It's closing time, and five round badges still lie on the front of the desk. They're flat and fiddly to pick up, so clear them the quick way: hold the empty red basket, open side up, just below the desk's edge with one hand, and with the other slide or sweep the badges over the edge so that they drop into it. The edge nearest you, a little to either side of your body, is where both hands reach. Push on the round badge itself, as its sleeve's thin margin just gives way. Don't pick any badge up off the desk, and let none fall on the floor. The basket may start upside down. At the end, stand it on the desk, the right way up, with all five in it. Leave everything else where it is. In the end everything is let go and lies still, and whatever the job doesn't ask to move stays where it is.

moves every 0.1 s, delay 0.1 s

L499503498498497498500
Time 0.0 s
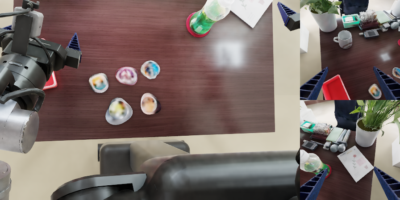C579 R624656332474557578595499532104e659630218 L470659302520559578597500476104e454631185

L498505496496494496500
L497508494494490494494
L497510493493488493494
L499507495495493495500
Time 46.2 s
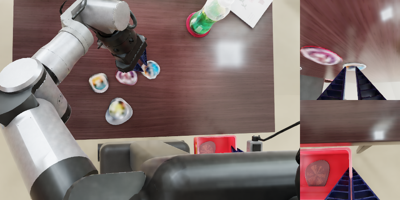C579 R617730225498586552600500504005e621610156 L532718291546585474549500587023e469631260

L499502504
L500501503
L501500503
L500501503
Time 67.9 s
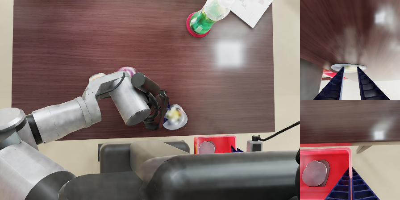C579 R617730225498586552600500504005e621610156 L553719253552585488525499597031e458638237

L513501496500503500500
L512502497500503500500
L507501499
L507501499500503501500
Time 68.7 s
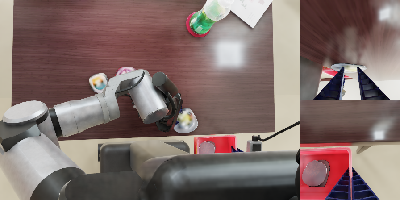C579 R617730225498586552600500504005e621610156 L563719250550585482533500594031e466642241

L506501499500502500500
L510501497500504500500
L513501496500505500500
L512501496500504501500
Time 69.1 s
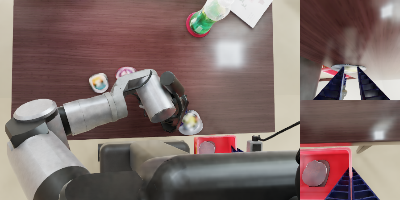C579 R617730225498586552600500504005e621610156 L568719249550584480538500593031e470644242

L506501497
L506501497500503501500
L509501497500505500500
L512501495500506500500
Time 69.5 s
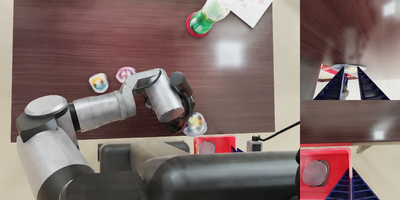C579 R617730225498586552600500504005e621610156 L571719248548585478541500591031e474645244

L512501495500505501500
L507501497500503501500
L506501497500504501500
L509501495500506501500
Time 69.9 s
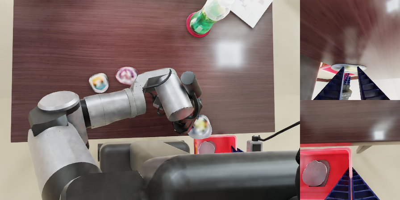C579 R617730225498586552600500504005e621610156 L577719246547585475548499588031e480645246

L511501494500506500500
L511501494500506500500
L506502497499504501500
L506502496499504501500
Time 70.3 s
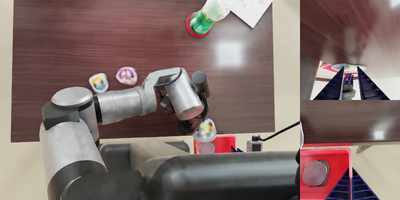C579 R617730225498586552600500504005e621610156 L581719243545584471555499583031e486645248

L508502495500506501500
L509502493500507501500
L509501493500507501500
L505501496500504501500
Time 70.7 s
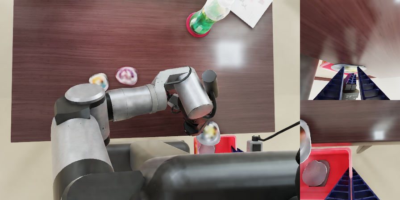C579 R617730225498586552600500504005e621610156 L586719241542585467562500578031e492645250

L506501495
L508501493
L510501491
L506501494500501500500e506497505
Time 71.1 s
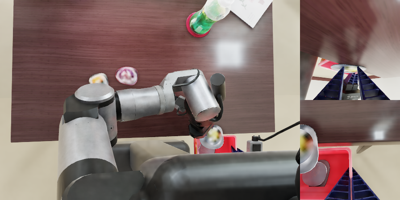C579 R617730225498586552600500504005e621610156 L589719238541585466564500577031e496645251

L506501493e506497506
L508501494
L509500492
L501493498
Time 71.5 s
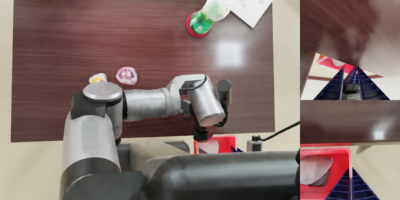C579 R617730225498586552600500504005e621610156 L593719235540585466565500576031e499645251

L494485501
L490489507
L489496510
L487500510500498500500
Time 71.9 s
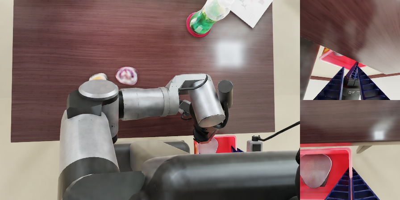C579 R617730225498586552600500504005e621610156 L590715235540585466565500576031e496644253

L488499510e488494508
L489499509e489493509
L488500510
L488500509
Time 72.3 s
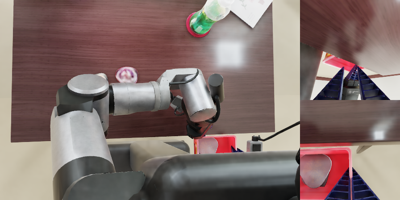C579 R617730225498586552600500504005e621610156 L585715239541585466564500577031e491642255

L489499510500499500500
L490498510
L489499510500498500500
L489499511
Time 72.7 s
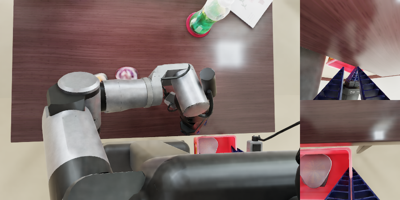C579 R617730225498586552600500504005e621610156 L581716241541585466564500577031e488641255

L489499510
L489499510
L488499510
L492499507
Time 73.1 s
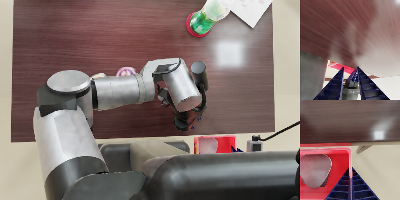C579 R617730225498586552600500504005e621610156 L575716245541585467563500578031e483640256

L493499507500498500500
L491498508
L488499510
L489499510
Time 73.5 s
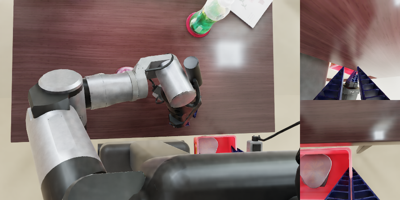C579 R617730225498586552600500504005e621610156 L572716248541585467562500579031e480639256

L488499510500498500500
L488499510
L489499510
L493499507
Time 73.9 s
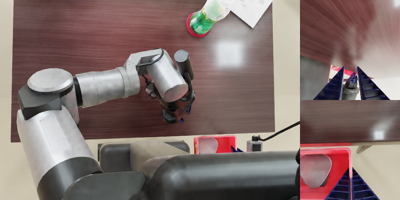C579 R617730225498586552600500504005e621610156 L566715251542585468561500579031e476637256

L492500508
L490499509
L487500511500498500500
L487499510e490499495
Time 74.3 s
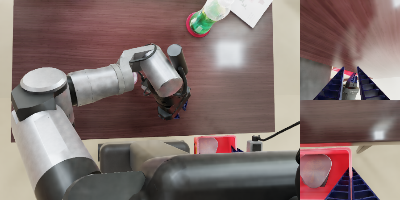C579 R617730225498586552600500504005e621610156 L563715253542585468561500579031e474636256

L488499510
L488499510500498500500
L487500510
L492500506
